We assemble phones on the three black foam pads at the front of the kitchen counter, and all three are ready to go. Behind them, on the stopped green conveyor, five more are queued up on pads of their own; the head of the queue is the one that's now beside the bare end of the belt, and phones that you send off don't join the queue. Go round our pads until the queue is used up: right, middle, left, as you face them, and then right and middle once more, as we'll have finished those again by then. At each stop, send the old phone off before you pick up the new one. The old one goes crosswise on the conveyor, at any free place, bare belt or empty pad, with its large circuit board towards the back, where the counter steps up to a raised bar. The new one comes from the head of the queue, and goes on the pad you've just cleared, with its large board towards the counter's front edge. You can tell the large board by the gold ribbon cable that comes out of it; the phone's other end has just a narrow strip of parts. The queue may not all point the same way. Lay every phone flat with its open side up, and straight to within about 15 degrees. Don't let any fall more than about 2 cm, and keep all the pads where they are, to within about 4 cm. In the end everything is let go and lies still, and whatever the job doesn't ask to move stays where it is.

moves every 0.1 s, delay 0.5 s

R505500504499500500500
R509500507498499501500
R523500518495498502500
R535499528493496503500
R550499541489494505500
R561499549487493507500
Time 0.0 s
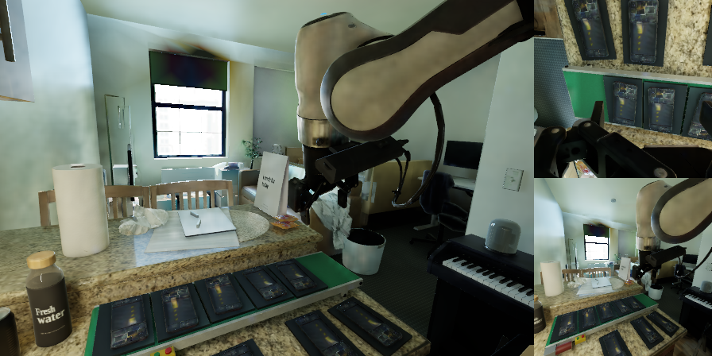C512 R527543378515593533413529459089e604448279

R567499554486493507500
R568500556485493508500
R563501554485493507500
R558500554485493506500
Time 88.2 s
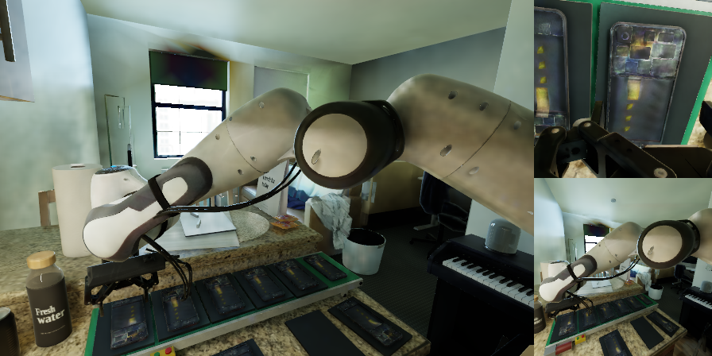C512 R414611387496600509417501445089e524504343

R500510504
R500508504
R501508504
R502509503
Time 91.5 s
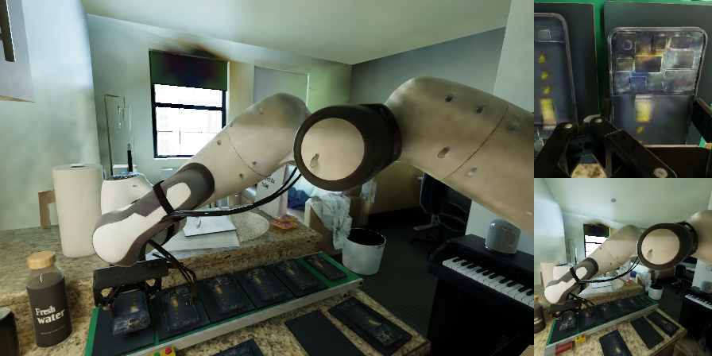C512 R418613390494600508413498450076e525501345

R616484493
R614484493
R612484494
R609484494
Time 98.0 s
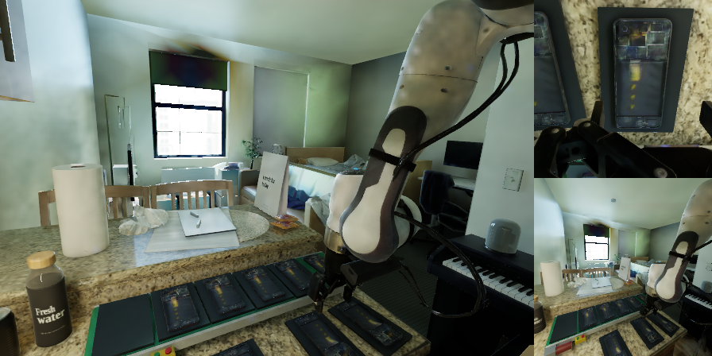C512 R540608393497600507412501452089e578448341

hold
hold
hold
hold
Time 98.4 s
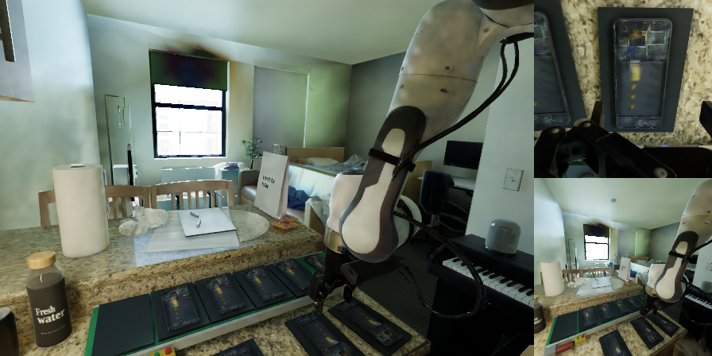C512 R540608393497600507412501452089e578448341

hold
hold
hold
hold
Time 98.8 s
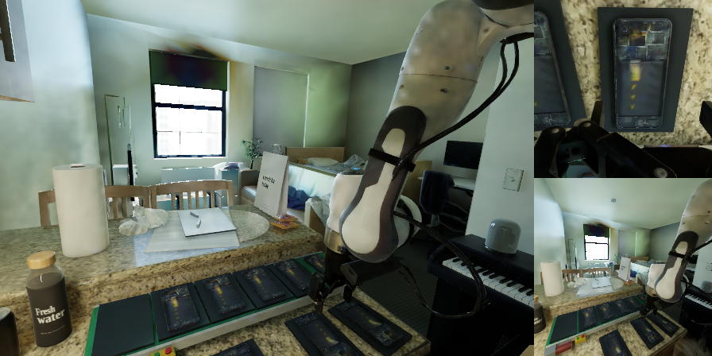C512 R540608393497600507412501452089e578448341

hold
hold
hold
hold
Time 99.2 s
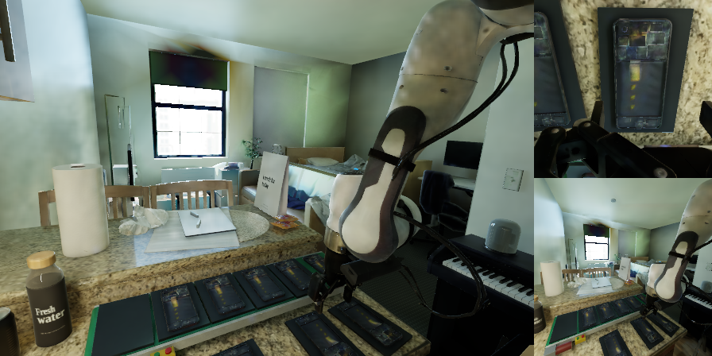C512 R540608393497600507412501452089e578448341

done
